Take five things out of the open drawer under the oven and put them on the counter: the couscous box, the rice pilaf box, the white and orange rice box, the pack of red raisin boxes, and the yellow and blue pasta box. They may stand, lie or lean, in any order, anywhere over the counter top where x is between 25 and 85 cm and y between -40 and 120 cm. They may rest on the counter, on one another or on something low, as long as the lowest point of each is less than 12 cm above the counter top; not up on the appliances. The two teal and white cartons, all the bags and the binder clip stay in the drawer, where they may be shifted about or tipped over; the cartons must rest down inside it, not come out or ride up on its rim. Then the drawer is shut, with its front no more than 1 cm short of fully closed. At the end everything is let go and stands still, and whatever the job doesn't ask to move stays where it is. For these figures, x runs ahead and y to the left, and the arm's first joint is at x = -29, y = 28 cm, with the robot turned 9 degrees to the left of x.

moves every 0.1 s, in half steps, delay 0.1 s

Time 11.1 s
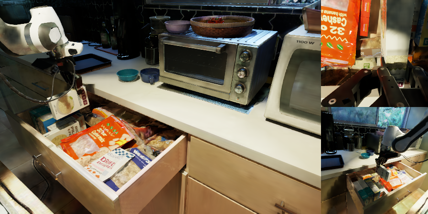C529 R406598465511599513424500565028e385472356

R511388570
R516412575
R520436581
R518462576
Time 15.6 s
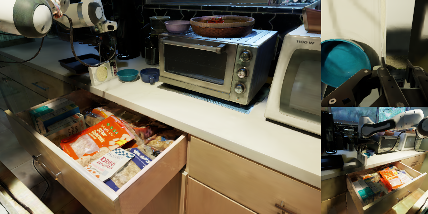C529 R431589525511599512423500564031e403509398

R500500500500500500511
hold
hold
hold
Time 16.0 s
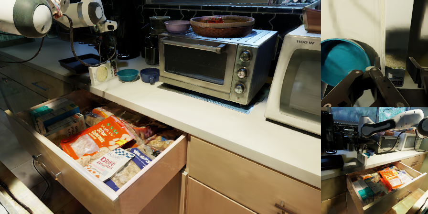C529 R431588525511599513423500564045e403509398

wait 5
R493470490
R485440481
R470430458
R455430431495500503500
R454450420493500502500
R450470400490500505500
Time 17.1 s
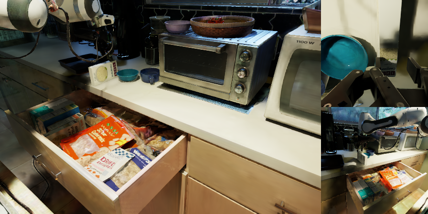C529 R428581524512598515423500563045e402504395

R447484389490500505500
R447492389491502508500
R443494386493502508500
R441494381496502507500
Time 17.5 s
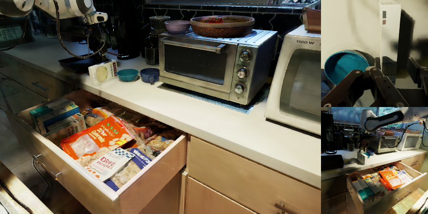C529 R422578515511599511422502563045e400495388

R443494386496502507500
R442498383496502507500
R443502381498502508500
R447506389498502506500
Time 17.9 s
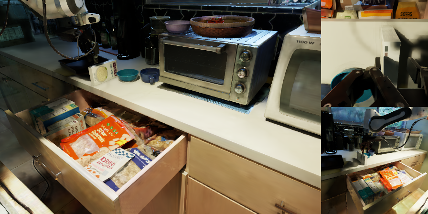C529 R415578503509599509422502563045e396486380

R447516387498502506500
R447524387498502506500
R451526394498504506500
R453534397498504506500
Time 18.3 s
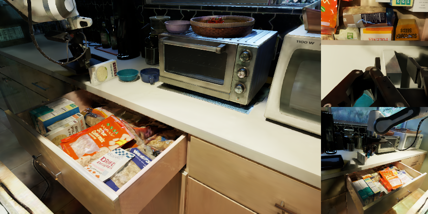C529 R407581492508599507422502563045e393480372

R454542399498504506500
R458542407498504506500
R460548409498504506500
R459550411498504506500
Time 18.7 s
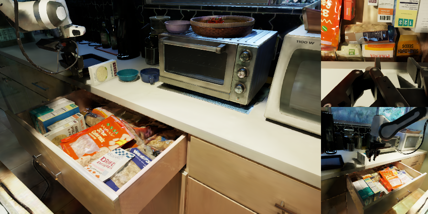C529 R401588481507600505422502563045e389477366

R462546416498504506500
R460548416498504506505
R460548414498504506505
R463544419498504506500
